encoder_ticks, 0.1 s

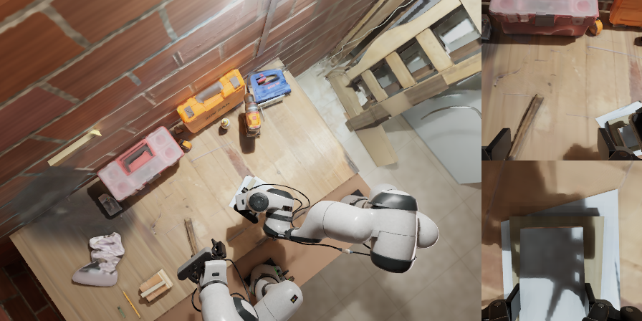R joints 61 12 -15 -137 5 148 -67, 353 75 56, 0 0 -100, 95 31 0, 65. L joints 4 -64 8 -160 2 123 7, 343 337 374, 47 -2 -88, 1 -100 3, 89. Camera 449 85 1373, 6 -5 -100, -61 -79 0
2739,2186,1875,486,2108,3736,1288,65,2092,1318,2139,227,2074,3445,2124,89

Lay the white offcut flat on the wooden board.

2733,2218,1885,504,2122,3749,1265,24,2092,1318,2139,227,2074,3445,2124,89
